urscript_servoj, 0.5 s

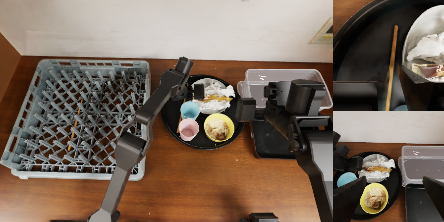R joints 0 69 74 -45 0 0, 349 -239 277, 76 1 -65, 0 -100 -1, 86. L joints -27 147 128 -48 7 -24, 512 -38 28, 29 -29 -91, -11 -96 26, 14. Camera 56 40 805, 44 0 -90, 0 -100 -1
servoj([0.0078, 1.2122, 1.2879, -0.7801, -0.0073, 0.0081]) # right
rq_move(0) # right
servoj([-0.4660, 2.5648, 2.2295, -0.8402, 0.1255, -0.4148]) # left
rq_move(215) # left

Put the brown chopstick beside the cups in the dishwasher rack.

servoj([-0.4734, 2.5826, 2.2395, -0.8423, 0.0981, -0.4126]) # left
